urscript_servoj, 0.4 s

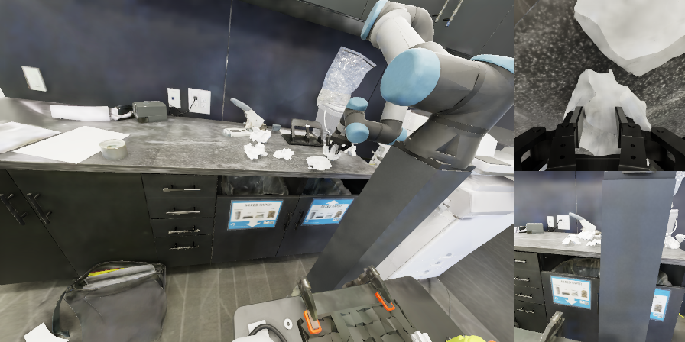R joints -200 -23 139 -229 -97 196, 424 -45 81, 33 -25 -91, 61 79 0, 29. Camera -331 623 431, 80 -27 -53, -21 -96 18
servoj([-3.4926, -0.4099, 2.4174, -3.9940, -1.6953, 3.4251])
rq_move(167)

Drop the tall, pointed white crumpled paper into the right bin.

servoj([-3.7283, -0.4693, 2.5532, -4.1506, -1.3964, 3.1115])
rq_move(255)
